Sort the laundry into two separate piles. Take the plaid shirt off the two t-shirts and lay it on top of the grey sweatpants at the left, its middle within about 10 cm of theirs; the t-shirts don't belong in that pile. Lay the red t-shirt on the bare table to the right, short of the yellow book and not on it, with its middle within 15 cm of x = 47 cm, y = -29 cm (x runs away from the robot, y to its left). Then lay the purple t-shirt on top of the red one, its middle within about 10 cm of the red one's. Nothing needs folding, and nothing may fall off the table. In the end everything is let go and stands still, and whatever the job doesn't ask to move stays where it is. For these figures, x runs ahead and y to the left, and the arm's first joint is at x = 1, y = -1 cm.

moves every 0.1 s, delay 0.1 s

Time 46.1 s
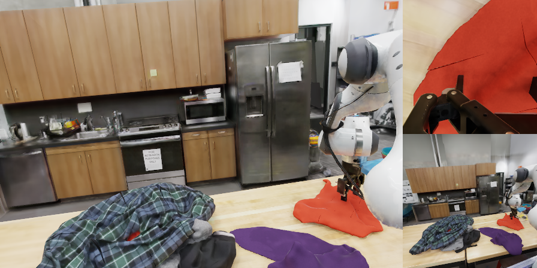C515 R638646475499600499413499450079e607504392

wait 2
R499484499
R497467497500499500500
R493445493
R488429487499498500500
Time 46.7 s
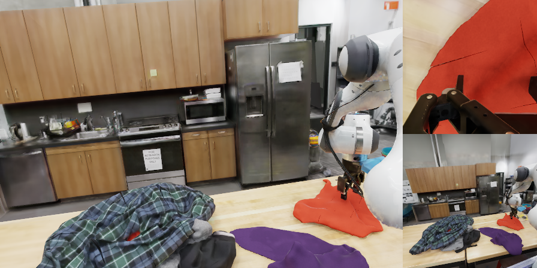C515 R638644476500600500413500450079e607503392

R480424476498497499500
R473425467498497499500
R468441460498496499488
R467457457498497499488
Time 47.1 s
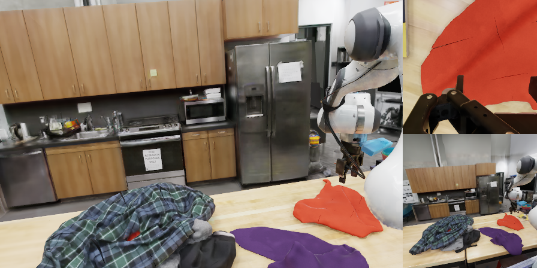C515 R633621472498600502415500447078e603490379

R467469456498497498490
R477482466497498498500
R476488467498497498500
R475491467498495498500
